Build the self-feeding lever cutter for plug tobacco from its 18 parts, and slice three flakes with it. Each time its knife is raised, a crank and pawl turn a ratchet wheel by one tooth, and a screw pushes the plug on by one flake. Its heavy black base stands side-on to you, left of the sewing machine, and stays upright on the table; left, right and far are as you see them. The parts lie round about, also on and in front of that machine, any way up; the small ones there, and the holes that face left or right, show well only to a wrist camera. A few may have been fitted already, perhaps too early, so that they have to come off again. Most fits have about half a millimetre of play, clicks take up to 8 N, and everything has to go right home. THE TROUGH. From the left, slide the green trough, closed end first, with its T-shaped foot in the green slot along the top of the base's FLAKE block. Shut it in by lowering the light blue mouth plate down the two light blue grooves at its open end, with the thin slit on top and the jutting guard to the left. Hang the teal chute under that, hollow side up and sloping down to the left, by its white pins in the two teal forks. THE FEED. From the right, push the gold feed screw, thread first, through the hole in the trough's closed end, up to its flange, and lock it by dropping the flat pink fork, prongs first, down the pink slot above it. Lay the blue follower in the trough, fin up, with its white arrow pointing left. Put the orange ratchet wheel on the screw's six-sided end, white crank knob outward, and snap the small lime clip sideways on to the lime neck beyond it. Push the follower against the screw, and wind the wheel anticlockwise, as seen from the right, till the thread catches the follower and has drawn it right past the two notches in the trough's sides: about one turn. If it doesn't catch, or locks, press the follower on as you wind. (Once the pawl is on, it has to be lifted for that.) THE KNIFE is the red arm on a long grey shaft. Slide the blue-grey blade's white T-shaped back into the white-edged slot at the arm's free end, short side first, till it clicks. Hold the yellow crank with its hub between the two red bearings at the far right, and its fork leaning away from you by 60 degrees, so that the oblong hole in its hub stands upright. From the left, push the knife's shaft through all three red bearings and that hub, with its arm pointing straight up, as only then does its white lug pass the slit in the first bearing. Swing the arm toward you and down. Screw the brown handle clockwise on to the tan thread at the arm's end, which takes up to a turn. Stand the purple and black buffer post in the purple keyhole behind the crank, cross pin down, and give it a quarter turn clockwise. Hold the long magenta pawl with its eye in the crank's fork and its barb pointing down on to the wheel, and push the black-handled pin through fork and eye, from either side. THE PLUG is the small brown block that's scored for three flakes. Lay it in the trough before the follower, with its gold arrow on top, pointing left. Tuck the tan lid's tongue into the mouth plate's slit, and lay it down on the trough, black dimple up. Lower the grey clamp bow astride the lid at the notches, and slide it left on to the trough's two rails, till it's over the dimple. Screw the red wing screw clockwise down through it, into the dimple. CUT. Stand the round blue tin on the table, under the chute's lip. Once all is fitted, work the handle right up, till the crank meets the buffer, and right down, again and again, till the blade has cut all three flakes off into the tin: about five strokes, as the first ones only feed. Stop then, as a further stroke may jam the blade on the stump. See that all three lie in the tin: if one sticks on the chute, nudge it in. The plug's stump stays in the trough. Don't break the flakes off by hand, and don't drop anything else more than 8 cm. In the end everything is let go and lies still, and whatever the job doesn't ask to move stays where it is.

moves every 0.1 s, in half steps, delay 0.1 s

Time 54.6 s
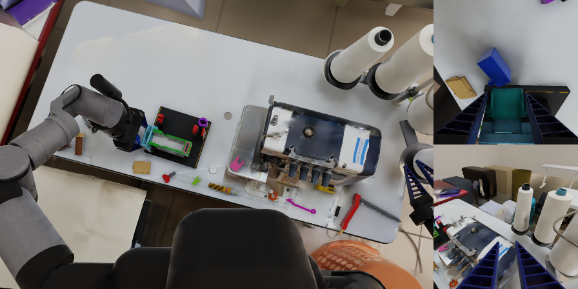C579 R599695280463528589592496540026e597646163 L442782310519598494530500596059e402675267

R479520496501496496500 L501490504
R479522496 L501488504
R479520496499498496500 L501488504
R481518495 L501488504
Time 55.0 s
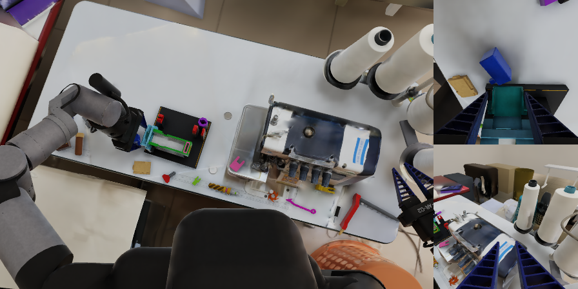C579 R595699279462529588591493542026e596647162 L442781310518598494530500596059e401674267

R481518495499496496500 L501488504
R481522495 L501488504
R479522496501496496500 L501488506
R477520496501496496500 L501488506
